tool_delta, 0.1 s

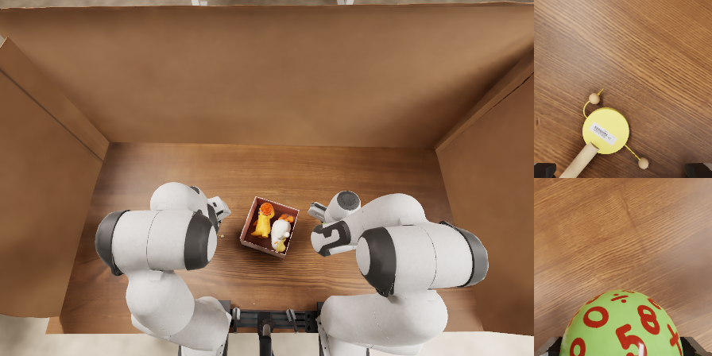R 241 1119 311, 0 100 1, 87 0 -50, 56. L -244 1140 311, 5 99 -10, 86 1 51, 78. Camera 1223, -1 91 42, 100 1 0

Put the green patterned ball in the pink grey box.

R500501500500500500460 L501494502500501499499
